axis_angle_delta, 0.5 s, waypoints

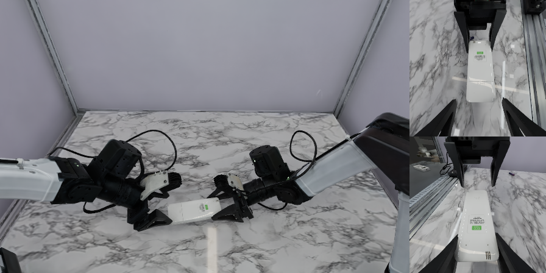R 211 -25 68, -16 90 -40, 98 18 1, 55. L 191 99 96, 16 -68 -72, -98 -20 -2, 71. Camera -166 2 638, 76 0 -65, 1 -100 1

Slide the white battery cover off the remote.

right position: -0.2 -0.5 -0.1; rotation: -0.44 0.88 0.15 1.7; gripper: 1.4
left position: -0.5 -0.6 0.3; rotation: 0.03 0.88 -0.47 1.9; gripper: 7.2
